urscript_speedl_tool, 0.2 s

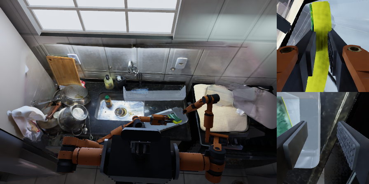R 390 1250 607, -11 97 20, 94 4 34, 39. L 276 1287 547, 93 34 10, -22 78 -58, 13. Camera 1473, 0 84 54, 100 0 0

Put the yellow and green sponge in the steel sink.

speedl(in_tool([0.000, 0.000, 0.000, 0.00, 0.00, 0.00]), a=5) # right
rq_move(114) # right
speedl(in_tool([0.049, -0.043, -0.039, 0.00, 0.00, 0.00]), a=5) # left
rq_move(222) # left
